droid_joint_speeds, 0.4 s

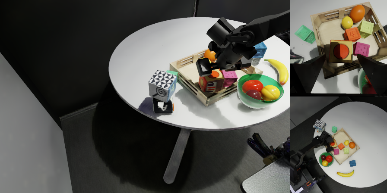R joints 17 119 80 -25 16 29, 470 92 112, 47 -14 -87, -27 -96 1, 86. Camera 64 545 572, 66 -23 -72, -42 -90 -10

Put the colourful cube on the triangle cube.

[-0.02, 0.16, 0.03, 0.14, 0.02, 0.03, 0.00]
